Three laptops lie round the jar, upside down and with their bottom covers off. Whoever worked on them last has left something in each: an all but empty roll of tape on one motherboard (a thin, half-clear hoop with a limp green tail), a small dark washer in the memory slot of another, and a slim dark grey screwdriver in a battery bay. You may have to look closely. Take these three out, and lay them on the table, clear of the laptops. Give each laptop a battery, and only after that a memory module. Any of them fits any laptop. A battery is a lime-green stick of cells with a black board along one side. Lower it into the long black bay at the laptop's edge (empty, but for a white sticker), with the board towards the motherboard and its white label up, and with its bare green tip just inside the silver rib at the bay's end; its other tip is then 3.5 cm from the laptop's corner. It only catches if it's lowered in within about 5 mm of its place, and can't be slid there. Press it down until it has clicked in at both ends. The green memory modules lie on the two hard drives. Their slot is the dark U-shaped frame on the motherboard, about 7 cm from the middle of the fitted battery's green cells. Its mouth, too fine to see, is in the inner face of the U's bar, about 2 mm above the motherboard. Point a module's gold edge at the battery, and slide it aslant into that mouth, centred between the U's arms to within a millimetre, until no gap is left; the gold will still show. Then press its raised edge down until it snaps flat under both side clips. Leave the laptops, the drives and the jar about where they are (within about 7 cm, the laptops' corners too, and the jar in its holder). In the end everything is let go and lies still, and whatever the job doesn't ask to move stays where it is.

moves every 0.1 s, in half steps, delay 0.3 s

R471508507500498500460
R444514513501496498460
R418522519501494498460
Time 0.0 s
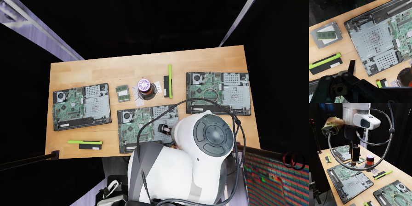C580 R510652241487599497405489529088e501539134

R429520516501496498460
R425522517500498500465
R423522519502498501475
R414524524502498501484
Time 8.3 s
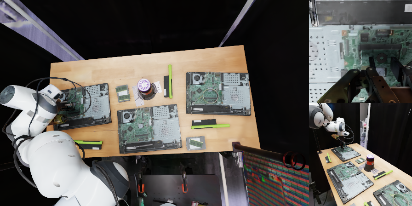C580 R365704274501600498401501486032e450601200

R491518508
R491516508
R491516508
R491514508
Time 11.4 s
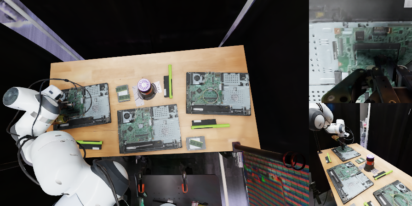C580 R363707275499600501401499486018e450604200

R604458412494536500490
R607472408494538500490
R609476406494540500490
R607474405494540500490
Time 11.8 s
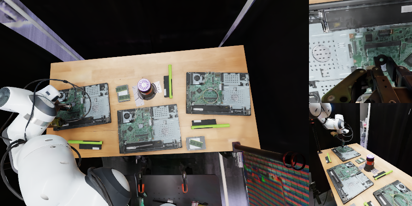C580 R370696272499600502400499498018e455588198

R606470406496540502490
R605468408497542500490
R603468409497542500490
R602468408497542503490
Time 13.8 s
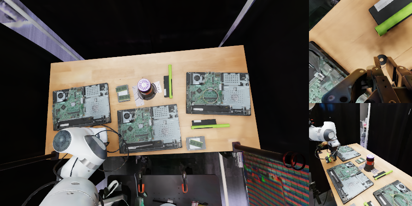C580 R416706236500600500420500560018e473556181

R496508499
R494508500
R494506500
R493506502
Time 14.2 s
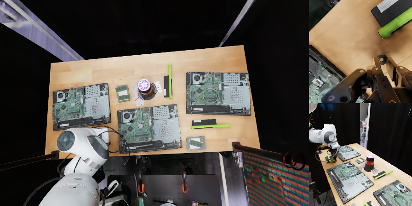C580 R417711235499600500420500560018e471558183

R493504502
R495502503
R495500503
R495496503
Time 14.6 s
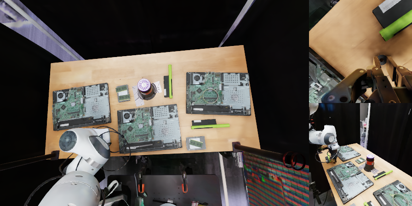C580 R417713235499600500420500560018e470560184

R495494503
R493492502
R494492500
R494494500
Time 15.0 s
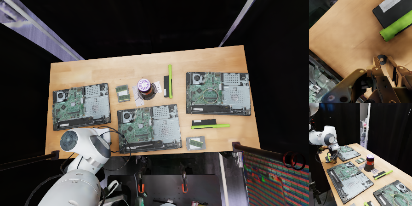C580 R417714235499600500420500560018e470560184

R497494500
R500496500
R503496500
R504498498
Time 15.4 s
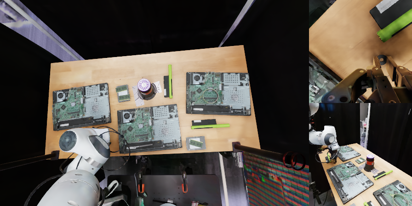C580 R416714235499600500421499561018e470560184

R504498498
R504498498
R504496498
R503496500
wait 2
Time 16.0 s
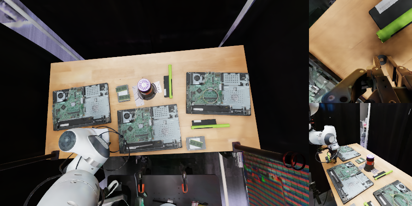C580 R416713235500600500421500561018e470560184

hold
hold
hold
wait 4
R501500498500500500518
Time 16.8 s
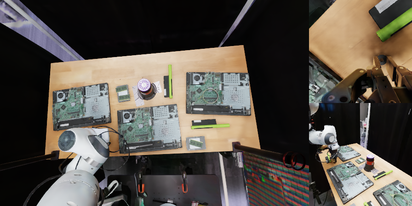C580 R416713236500600500421500561018e470560184

R501502498500500500518
R501502498500500500518
R501502498500500500510
hold
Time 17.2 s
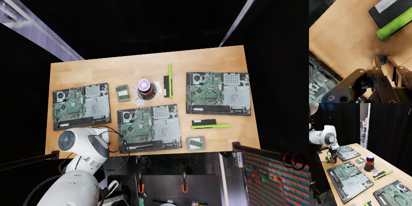C580 R416713236500600500421500561021e470560184

hold
hold
hold
hold
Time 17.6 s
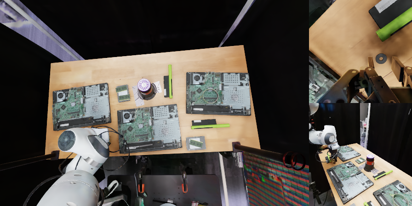C580 R416713235500600500421500561035e470560184

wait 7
R500454500
R501410498
R518384494500508500500
R534376484499514502500
R563404472497524503486
R582436462496532502486
R576466460496530502489
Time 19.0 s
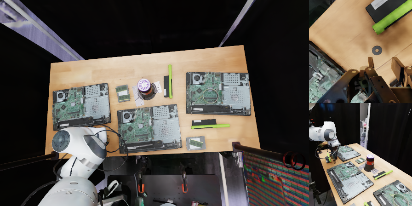C580 R416704237500600502421499562035e473556180

R581484461496532502500
R581492464497536503500
R578494470497536503500
R581494472499538504500
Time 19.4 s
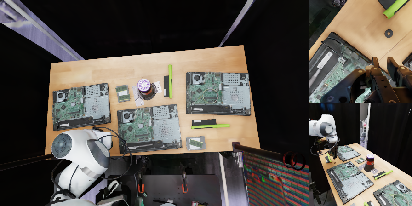C580 R426694235501600502429499570021e481548171

R583494473500540506500
R579492475502540507500
R582492475502540507500
R583492476502540507500
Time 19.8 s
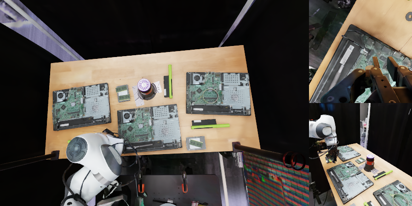C580 R440695230503600500443502582021e486545166

R578490477502538504500
R576492478502538504500
R569494480503536505500
R563494485503532505500
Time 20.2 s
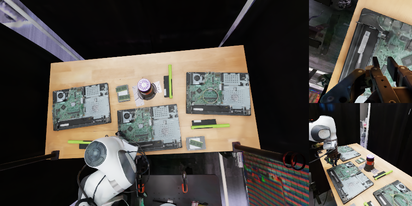C580 R454695227502600499459501591021e490543162

R550494487503526505500
R532504493503520505500
R517510499503514505500
R507516501502510504500
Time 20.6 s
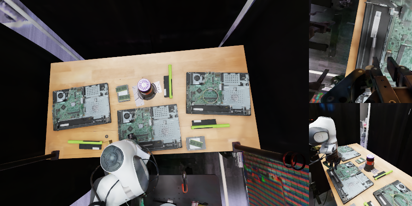C580 R465696224502600499474501597021e494542158

R505518504502508504500
R502520507502508504500
R504524508502508504500
R502526510500508503500
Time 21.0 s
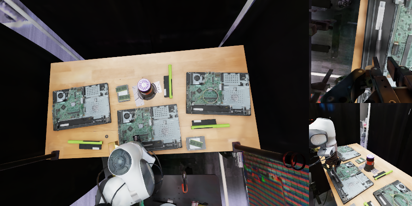C580 R469697222502600500480500598021e495541157

R502524510500508503500
R501518511500506503500
R500512513500506503500
R498508514
